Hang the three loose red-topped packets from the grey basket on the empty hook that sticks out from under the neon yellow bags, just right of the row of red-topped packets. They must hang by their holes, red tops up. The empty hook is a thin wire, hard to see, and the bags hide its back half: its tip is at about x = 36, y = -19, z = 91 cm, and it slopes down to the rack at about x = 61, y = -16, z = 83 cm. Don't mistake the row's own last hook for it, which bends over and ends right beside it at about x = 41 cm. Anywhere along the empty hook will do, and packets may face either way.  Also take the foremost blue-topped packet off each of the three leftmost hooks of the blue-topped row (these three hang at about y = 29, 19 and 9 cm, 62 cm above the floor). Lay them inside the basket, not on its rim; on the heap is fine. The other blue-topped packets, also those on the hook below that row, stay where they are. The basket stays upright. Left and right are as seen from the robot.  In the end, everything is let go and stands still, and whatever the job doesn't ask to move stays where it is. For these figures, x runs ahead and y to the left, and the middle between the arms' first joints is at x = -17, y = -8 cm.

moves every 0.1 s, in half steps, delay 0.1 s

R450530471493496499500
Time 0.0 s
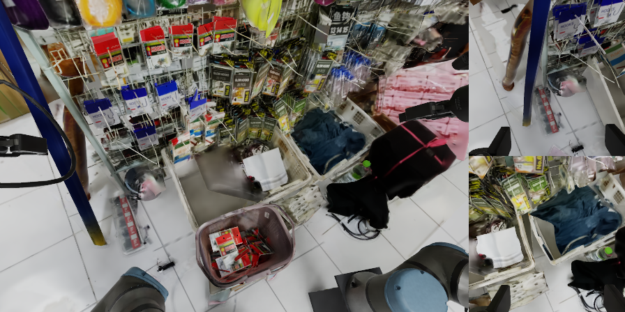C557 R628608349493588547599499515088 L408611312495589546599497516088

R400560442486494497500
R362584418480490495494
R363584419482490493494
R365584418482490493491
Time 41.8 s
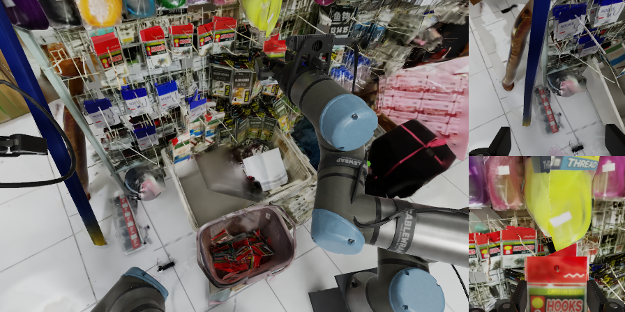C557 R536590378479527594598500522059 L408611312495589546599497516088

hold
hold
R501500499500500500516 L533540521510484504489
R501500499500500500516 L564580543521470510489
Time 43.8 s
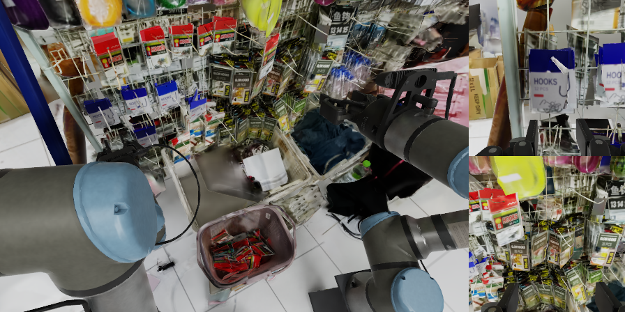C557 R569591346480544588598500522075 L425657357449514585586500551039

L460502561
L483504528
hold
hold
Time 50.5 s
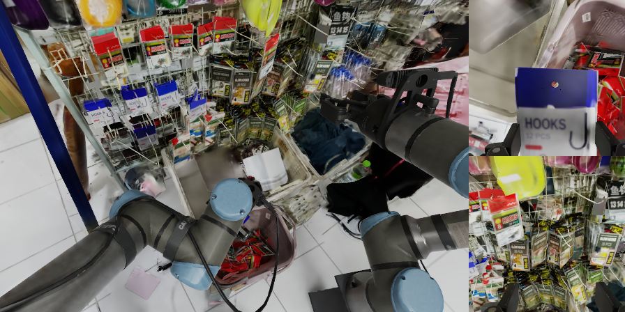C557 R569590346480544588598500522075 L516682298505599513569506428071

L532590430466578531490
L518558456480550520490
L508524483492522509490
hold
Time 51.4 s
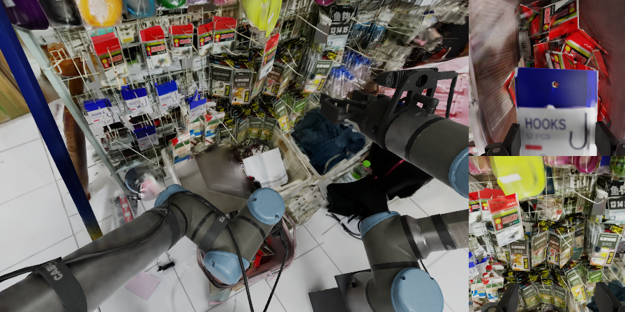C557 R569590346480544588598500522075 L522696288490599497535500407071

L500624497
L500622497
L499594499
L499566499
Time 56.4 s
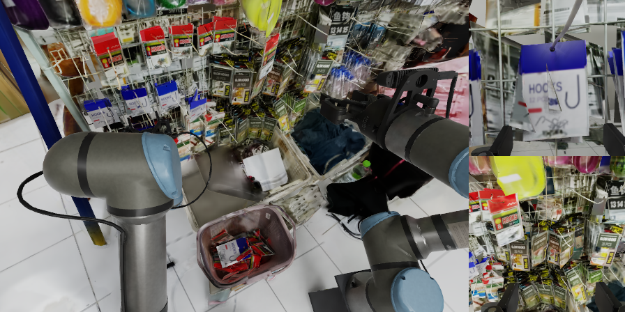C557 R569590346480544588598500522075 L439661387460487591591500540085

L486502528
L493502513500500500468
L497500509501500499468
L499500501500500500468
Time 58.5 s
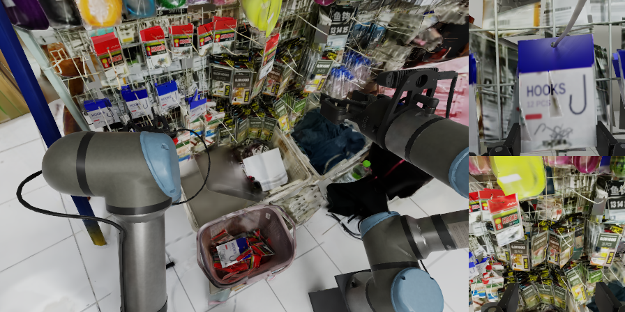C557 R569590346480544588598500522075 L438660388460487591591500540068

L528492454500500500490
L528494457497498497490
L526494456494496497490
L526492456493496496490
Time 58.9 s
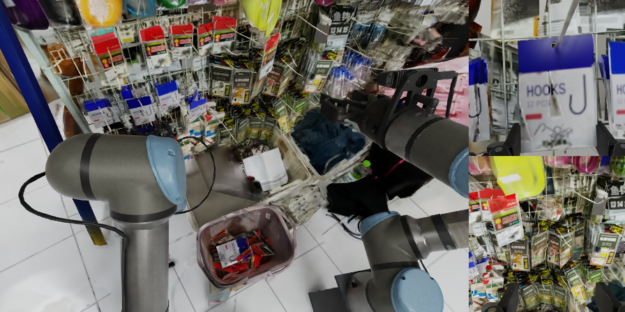C557 R569590346480544588598500522075 L443659380459488591591500541068

L525488455493496496490
L526486456493494496490
L526486456493494496490
L526486456493494496490
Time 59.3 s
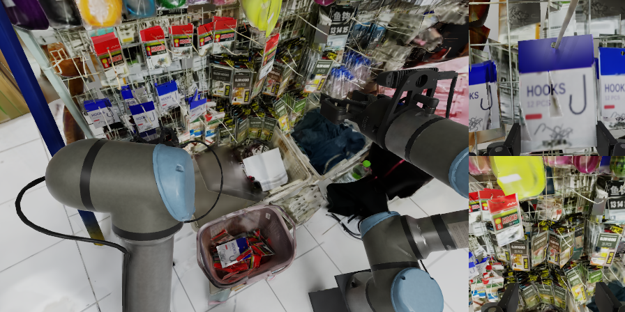C557 R569590346480544588598500522075 L447658372456494589590500544068

L525488455491496494490
L526488456491496494490
L526488456491496494490
L526488456493494496490
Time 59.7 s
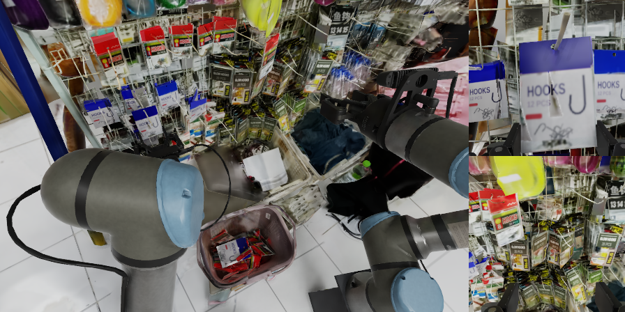C557 R569590346480544588598500522075 L452656365453500588588500547068

L525488455493494496490
L525488455493494496490
L526488456494496494490
L526486456496498496490
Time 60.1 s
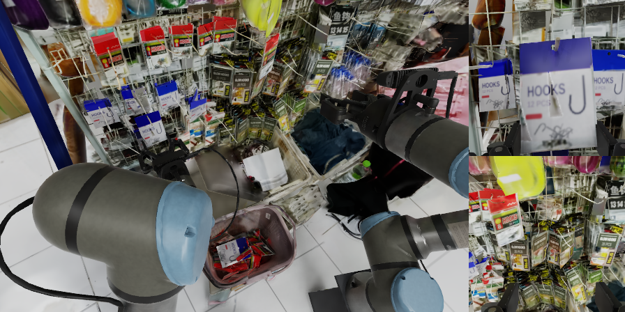C557 R569590346480544588598500522075 L456655357450506586586501550068

L528486454
L526484453499500499490
L529484450
L531482449
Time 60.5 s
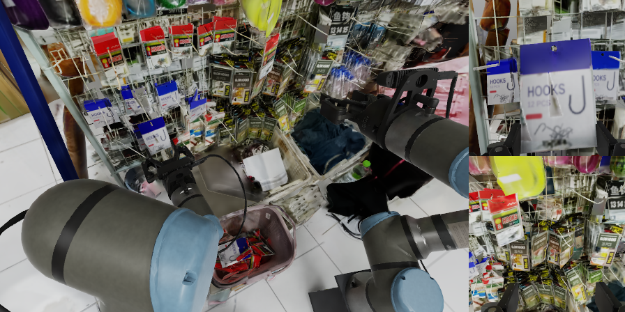C557 R569590346480544588598500522075 L461652349449508586586500551068

L538482442489504494490
L542480437477508489490
L546480433466514481490
L549484436462518479490
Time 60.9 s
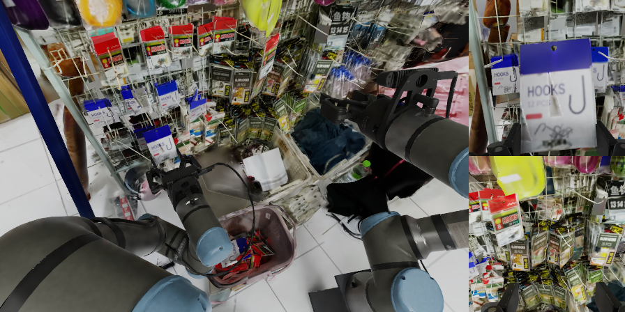C557 R569590346480544588598500522075 L468650338452519586588502548068

L576496434453530479490
L600508433448540482490
L638532439446556489490
L657548452449564495490
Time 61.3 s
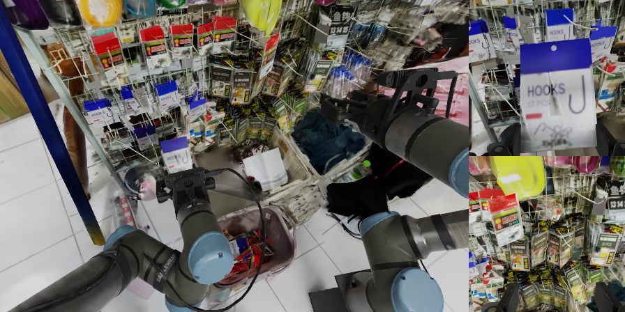C557 R569590346480544588598500522075 L479649328469545584594503533068

L666564456452574500490
L658566453453574502490
L634574446455576509490
L615578442455576515490
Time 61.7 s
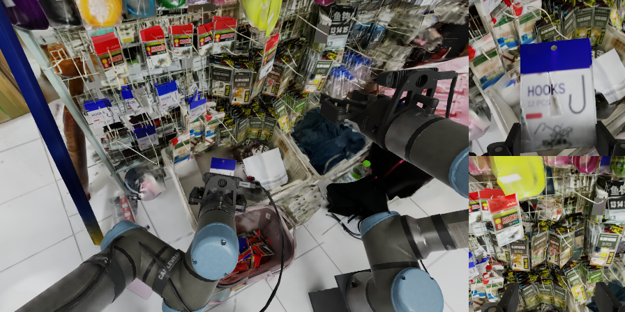C557 R569590346480544588598500522075 L510662318507573567599506484068

L590584437459578522490
L577584436459576524490
L560588433462576527490
L552588430464576529490
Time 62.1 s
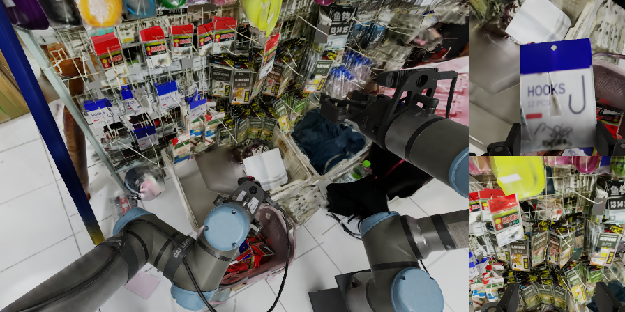C557 R569590346480544588598500522075 L527677307522590538578507438068

L537592428465578530490
L533592426466578531490
L519560455478550520490
L511524480492522509490
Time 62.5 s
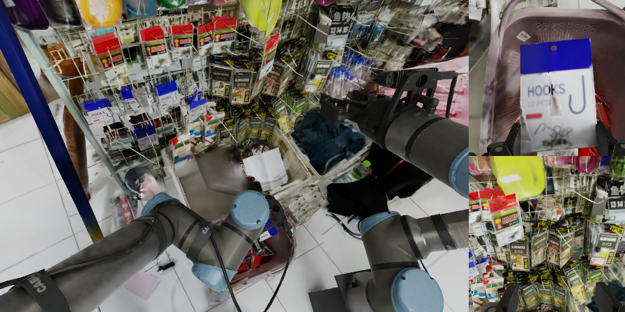C557 R569590346480544588598500522075 L533693294514599507540501408068

hold
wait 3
L501542501501500496490
L501586501503500491490
L499624499504500490490
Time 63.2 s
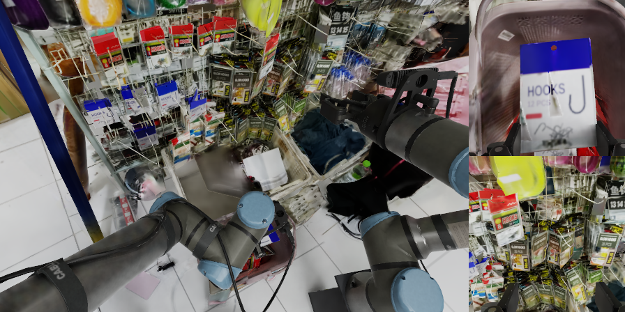C557 R569590346480544588598500522075 L534698293514599506536500407068

L499622499503500491490
L499596499
L499568499500500497490
L499542499
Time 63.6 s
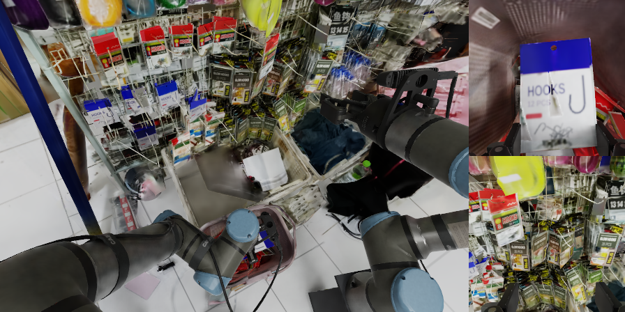C557 R569590346480544588598500522075 L534718293519598507536500407068

L497538497
L499522499
L497512497
hold
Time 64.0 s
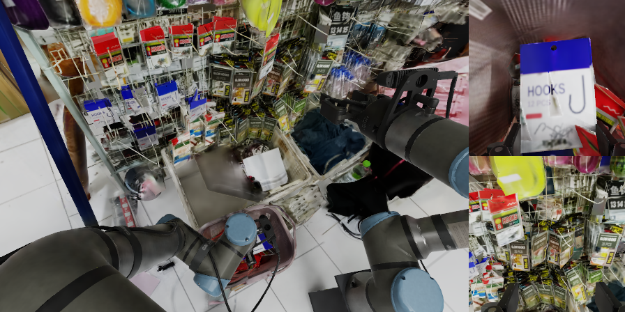C557 R569590346480544588598500522075 L534723293519598508536500407068

hold
hold
L499500499500500500517
L500500500500500500517
L500496500500500500517
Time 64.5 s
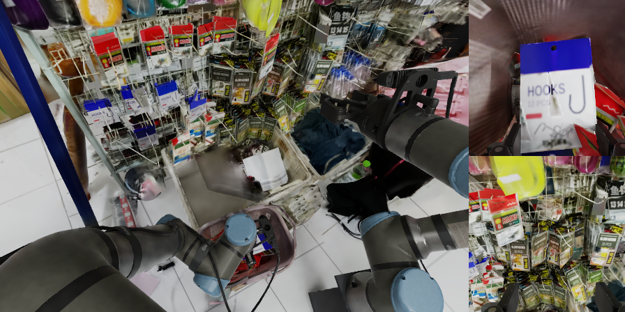C557 R569590346480544588598500522075 L534723293519598507536500407072

L500492500500500500509
L500440500
L501388501
L499348513500490500500
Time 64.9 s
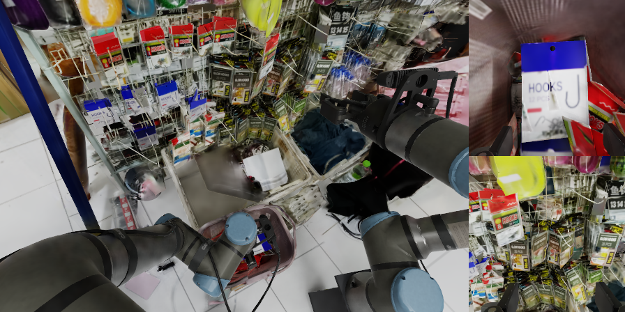C557 R569590346480544588598500522075 L534718292519598507536500407085

L495350517499482501500
L482358544494452506500
L474364567490432510500
L464376588492412511500
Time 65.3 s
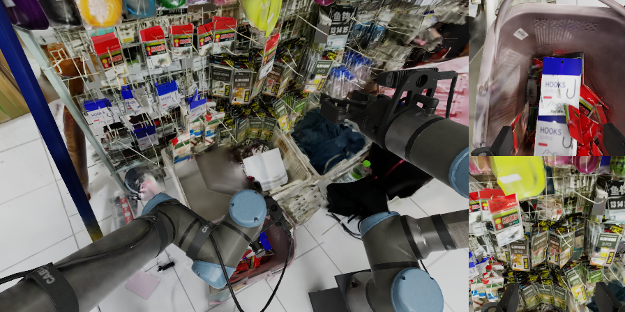C557 R569590346480544588598500522075 L532692297515599508552499414085

L458382591494410511500
L444386600509410506500
L435384607521412504500
L419388611538420501500
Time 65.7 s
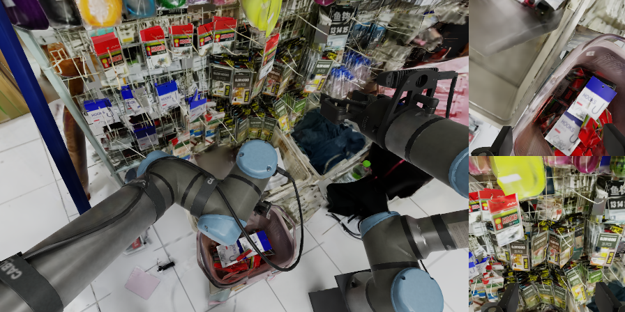C557 R569590346480544588598500522075 L524671314504599513589502455085

L413390614548426502500
L404394615559434502500
L402398614564436504500
L398400616567440504500
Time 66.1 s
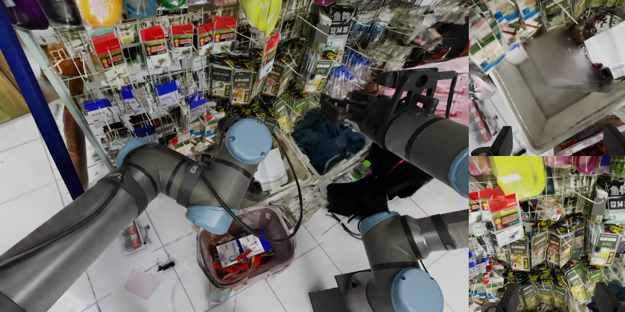C557 R569590346480544588598500522075 L508652335491590542600510502085

L398404616565440505500
L401426615559450508500
L405446617555458509500
L415474613543472514500
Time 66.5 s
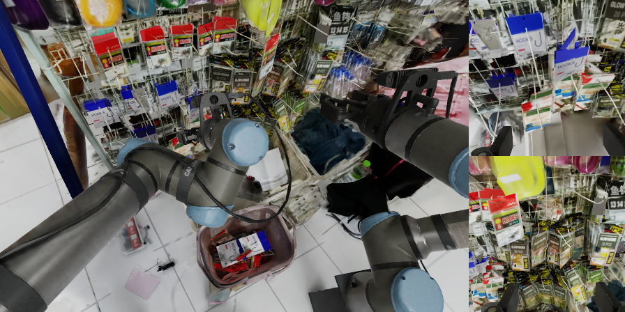C557 R569590346480544588598500522075 L490636356468567567592505539085

L423494607534480514500
L433510602526488517500
L436516602523492517500
L460512564513496513500
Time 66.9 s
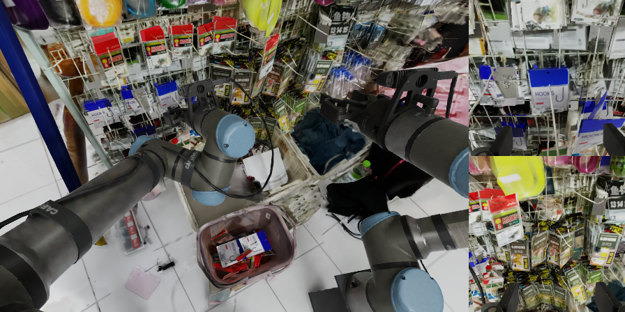C557 R569590346480544588598500522075 L476635375455548575586503550085

L480506528506498506500
hold
hold
hold
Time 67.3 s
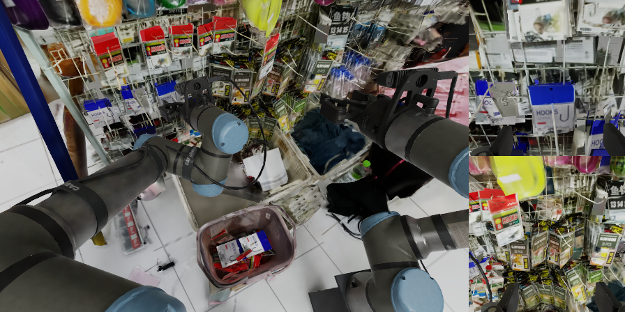C557 R569590346480544588598500522075 L472636381452543576585504552085

hold
L487504521
L472508543
L460508561
L460508561
L461508560
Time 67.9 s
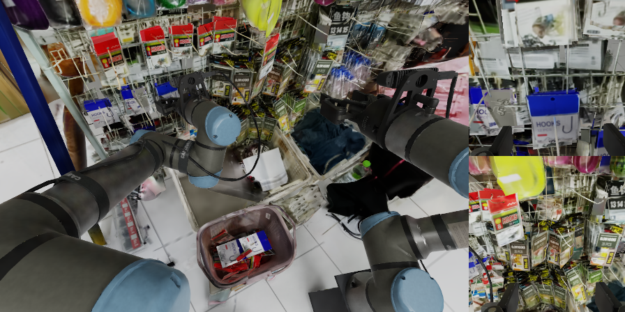C557 R569590346480544588598500522075 L468637388452543576585504552085

L461510560
L468506547
L476502538
L485500524
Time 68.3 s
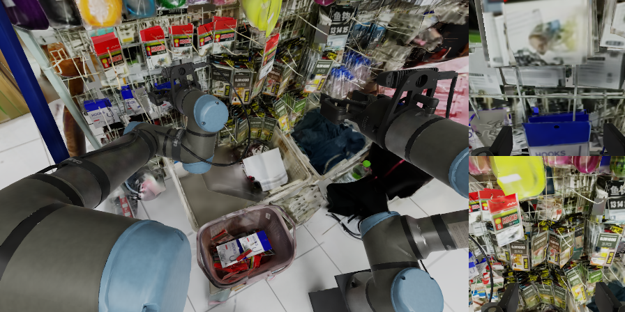C557 R569590346480544588598500522075 L461639398452543576585504552085

L487500521
L492500511500500500468
L496498507500500500468
L500498503500500500468
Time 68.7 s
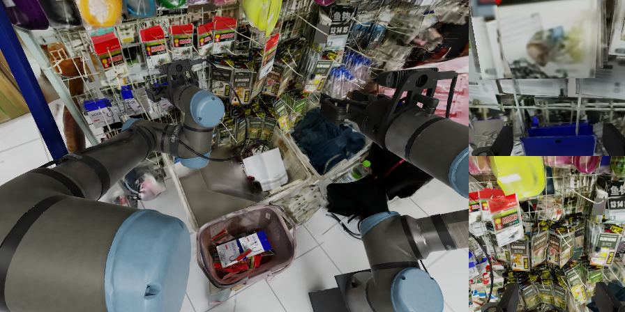C557 R569590346480544588598500522075 L459639401452543576585504552077

L500498503500500500484
L500498503500500500484
L499498501500500500484
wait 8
L501494499
L503492494
L511492480499502504490
L520496469496504507490
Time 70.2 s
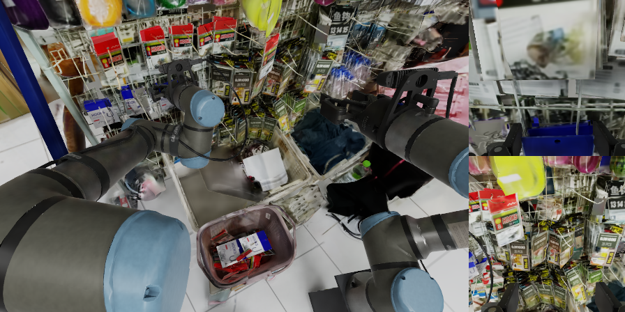C557 R569590346480544588598500522075 L460639400452543576585505552069

L529500456492506509490
L532498453492504506490
L533498449493502501490
L533498449496500499490
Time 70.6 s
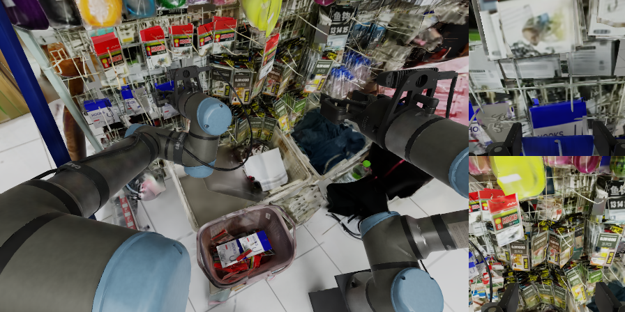C557 R569590346480544588598500522075 L464639393452545575586511549069

L533502449494500497490
L536502449494500497490
L535496450493498496490
L533492449496498496490
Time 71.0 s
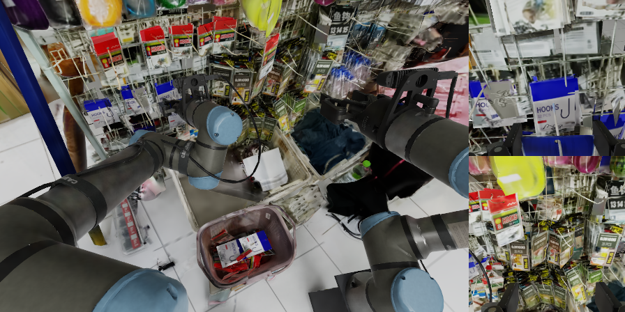C557 R569590346480544588598500522075 L470640385452548574587511549069

L532488447496498496490
L532488447496500496490
L533486449494500497490
L533486452494500497490
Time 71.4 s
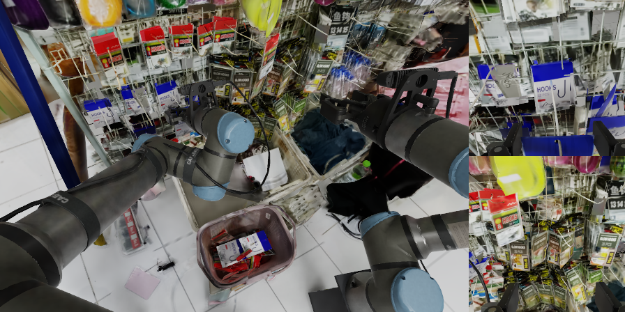C557 R569590346480544588598500522075 L476638374453552571586510549069

L533484452
L532482450497498497490
L535480447
L538476444
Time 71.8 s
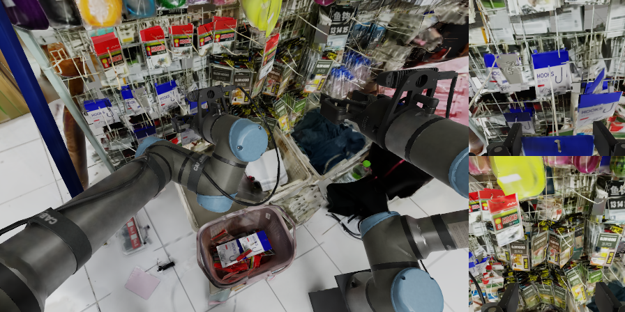C557 R569590346480544588598500522075 L482636366453554570586511550069

L548482443481504482490
L555490441461508465490
L567510431443520455490
L577528421439530462490
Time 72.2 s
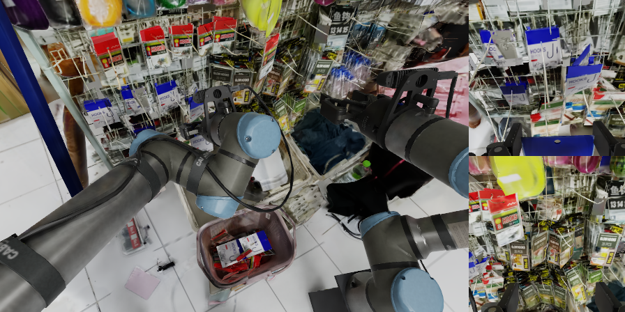C557 R569590346480544588598500522075 L491634355463570561589507546069

L588562402439550477490
L598580392443562489490
L599598382446574498490
L599600382446576501490
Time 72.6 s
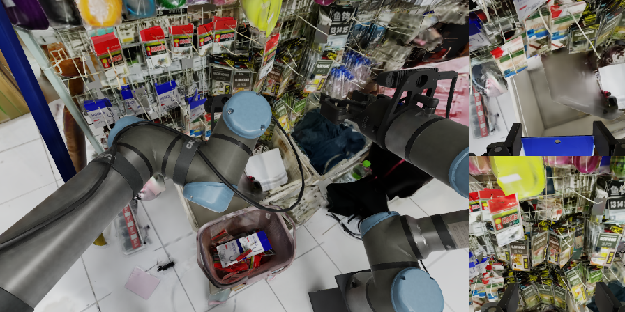C557 R569590346480544588598500522075 L507646338490592537599506514069

L585604387448578508490
L575604392452578512490
L563602399456580516490
L559600406459580519490
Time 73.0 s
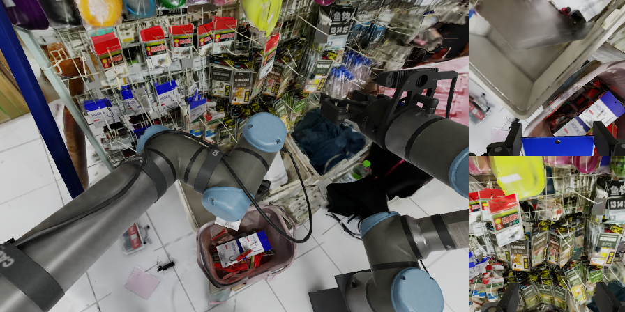C557 R569590346480544588598500522075 L522665317496600508593507463069

L549600413463582523490
L542598418468582524490
L533596423469582526490
L532596425471584527490
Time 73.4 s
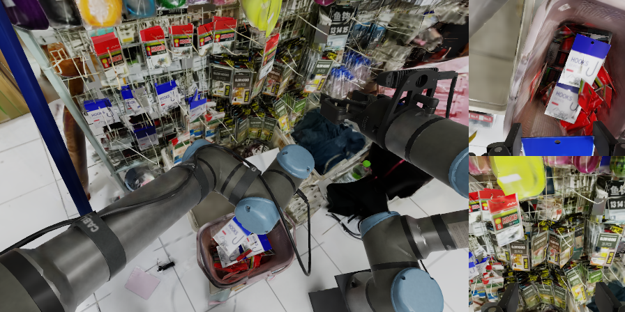C557 R569590346480544588598500522075 L531683301481598491561505421069

L521562453480554517490
L510526479493524507490
hold
hold
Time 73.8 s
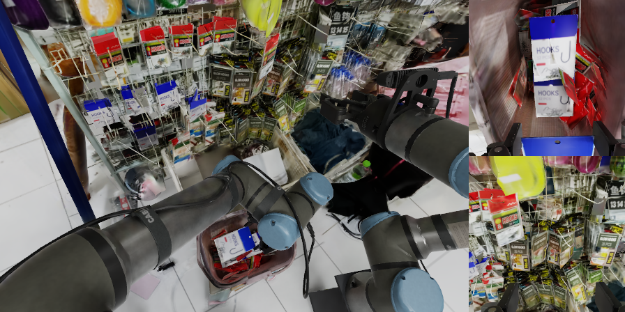C557 R569590346480544588598500522075 L534693293468594488535500406069

hold
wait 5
L500544500
L500588500
L499624499
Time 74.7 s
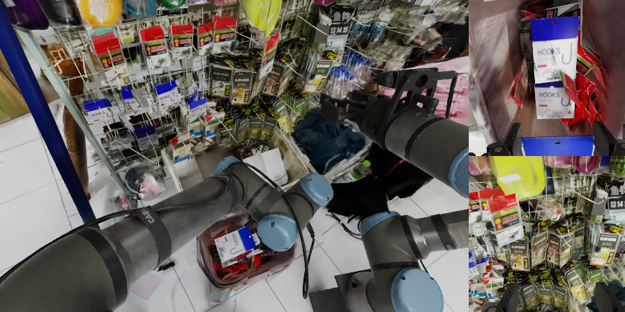C557 R569590346480544588598500522075 L534696294469594489535501406069

L499624499
L499596499
L499568499
L499542499
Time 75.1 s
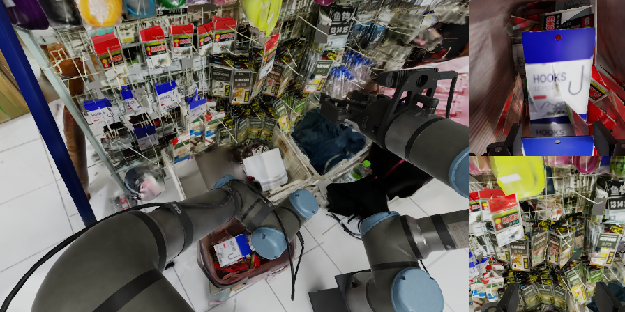C557 R569590346480544588598500522075 L534716294469594489535501406069

L499538499
L499524499
L499512499
L499504499
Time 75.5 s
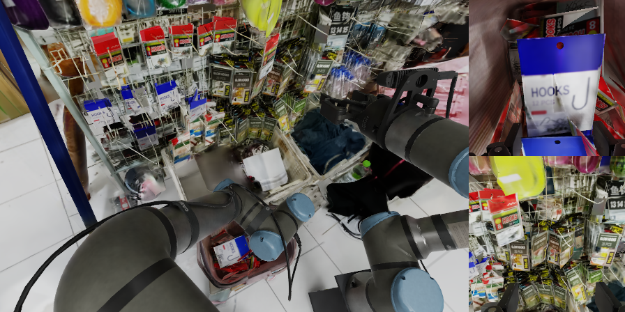C557 R569590346480544588598500522075 L534721294469594489535501406069

hold
hold
L500502500500500500516
L500500500500500500516
L500496500500500500516
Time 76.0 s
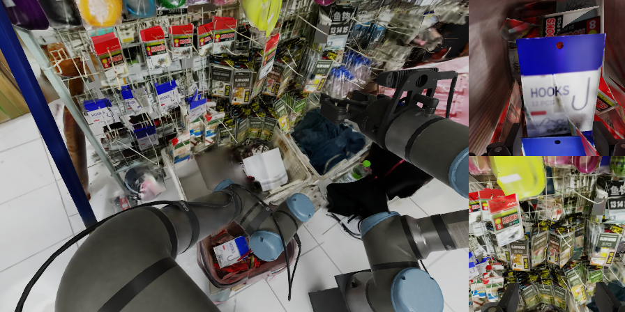C557 R569590346480544588598500522075 L534721293469594489535500406073

L500492500500500500509
L500446500
L501398501
L497362503501498496500
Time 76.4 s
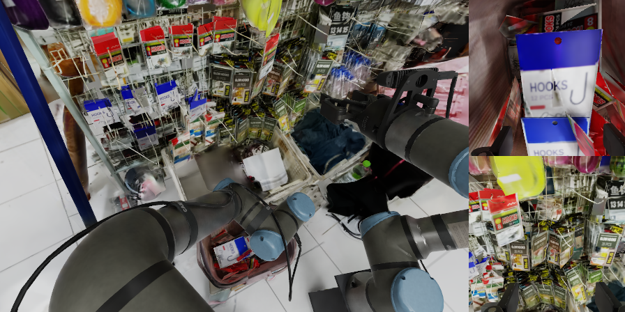C557 R569590346480544588598500522075 L533717293468594488535500406085

L493364504503498494500
L476368504505496483500
L466372506510494476500
L448378505515490464500
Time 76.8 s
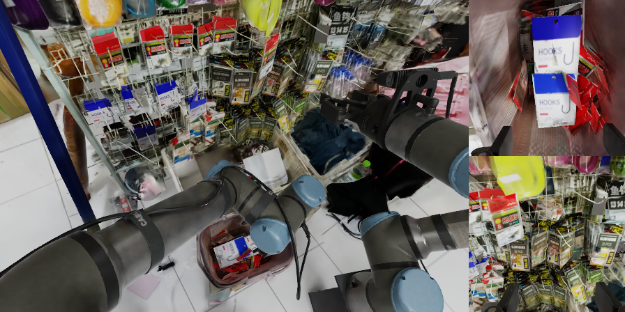C557 R569590346480544588598500522075 L531693294474596490537500407085

L443382506518488462500
L459424505512492473500
L483466503506498489500
hold
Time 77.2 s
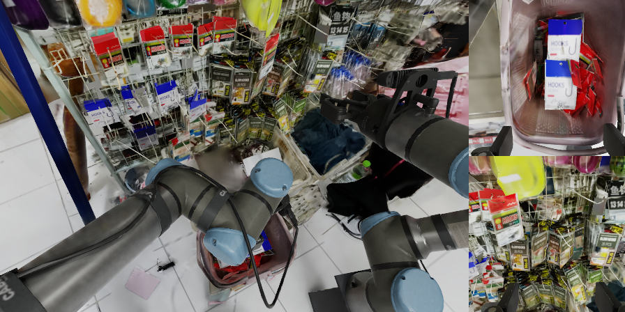C557 R569590346480544588598500522075 L523675294493600497542500409085

hold
hold
hold
hold
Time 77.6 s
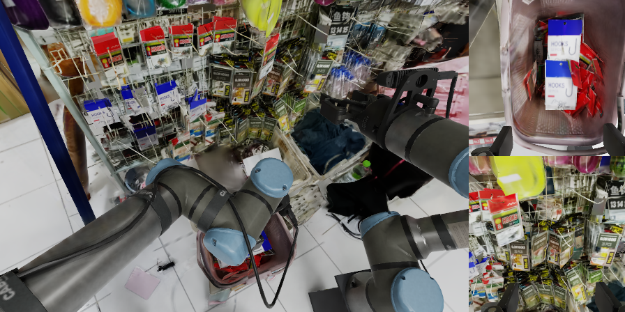C557 R569590346480544588598500522075 L523675294493600498542500409085

hold
hold
hold
hold
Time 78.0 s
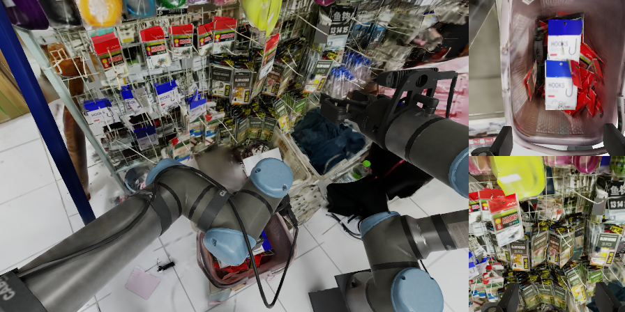C557 R569590346480544588598500522075 L523675294493600498541500409085

hold
hold
hold
hold
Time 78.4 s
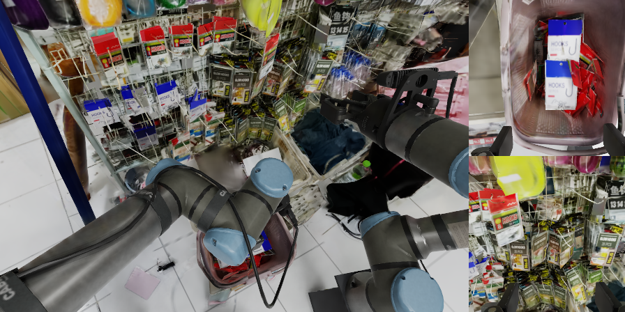C557 R569590346480544588598500522075 L523675294493600498541500409085

done
